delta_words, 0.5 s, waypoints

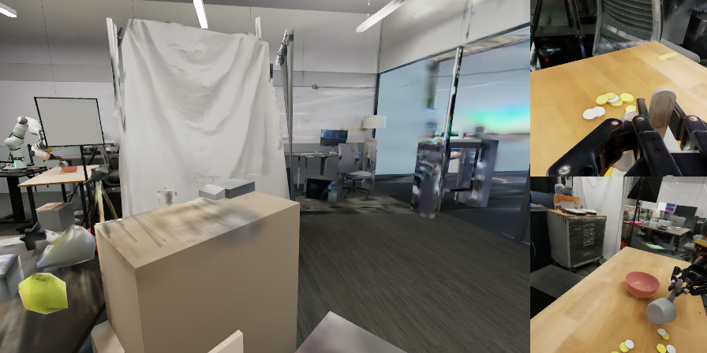R -2667 448 3319, 17 30 94, 99 -5 -16, 20. Camera 615, 0 20 98, 100 0 0

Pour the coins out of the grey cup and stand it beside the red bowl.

R right 22 down 20 away 107 tipaway 5 ccw 2 tipleft 2 close 20
